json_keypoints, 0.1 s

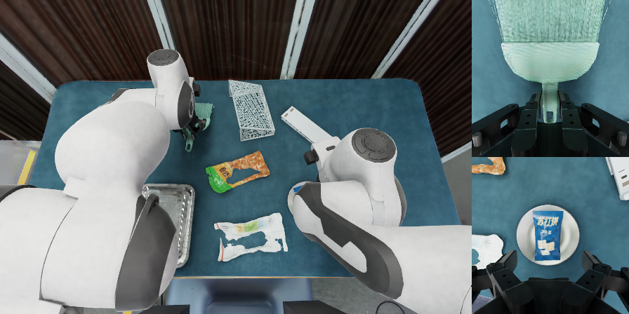R 386 -244 118, -1 -1 -100, 29 -96 1, 85. L 614 134 49, -10 -1 -100, -11 -99 2, 19. Camera 216 -15 849, 36 0 -93, -3 -100 -1
{"right": {"points": [386.5, -242.6, 238.1, 370.4, -193.9, 117.6, 400.6, -294.1, 118.6]}, "left": {"points": [625.9, 135.0, 168.7, 612.2, 114.3, 49.7, 616.6, 153.2, 48.9]}}

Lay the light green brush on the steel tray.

{"right": {"points": [386.4, -242.6, 238.1, 370.3, -193.8, 117.7, 400.5, -294.1, 118.6]}, "left": {"points": [623.4, 136.1, 174.1, 609.4, 126.9, 54.8, 611.8, 147.1, 54.7]}}
